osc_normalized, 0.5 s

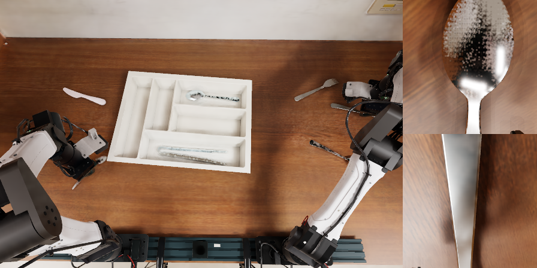R 447 -545 33, 8 -11 -99, 95 -29 11, 54. L 226 362 28, 3 1 -100, -64 -77 -3, 50. Camera 15 2 801, 39 1 -92, 1 -100 0

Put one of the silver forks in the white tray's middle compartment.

[0.016, 0.026, -0.005, 0.000, 0.000, 0.005, -0.16, -0.006, 0.000, 0.001, -0.003, -0.003, 0.000, -0.08]
